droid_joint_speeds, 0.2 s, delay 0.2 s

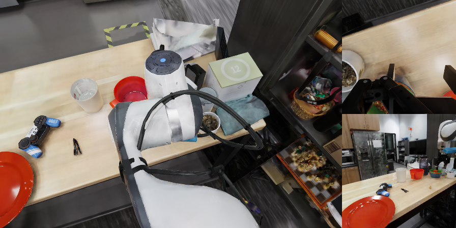R joints -8 -35 2 -147 0 115 13, 374 -41 115, 3 -3 -100, 34 94 -1, 72. Camera 96 49 773, 43 -16 -89, -33 -94 1

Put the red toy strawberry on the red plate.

[-0.12, 0.28, 0.01, 0.25, -0.04, 0.11, 0.36, 0.28]
